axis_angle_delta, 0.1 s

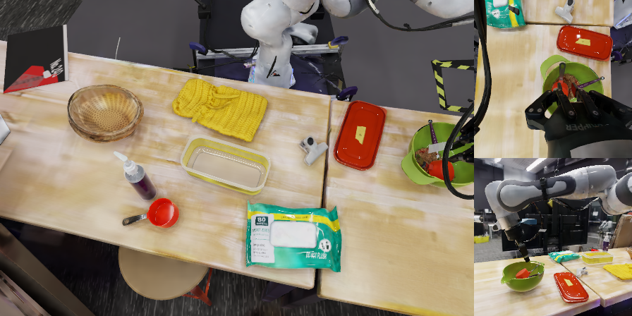R 480 392 130, -7 -36 -93, -98 19 0, 30. Camera 835 -153 821, -46 1 -89, 3 100 0

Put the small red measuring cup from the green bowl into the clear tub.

position: -0.1 -0.6 -0.9; rotation: 0.61 0.09 -0.79 0.1; gripper: 3.1
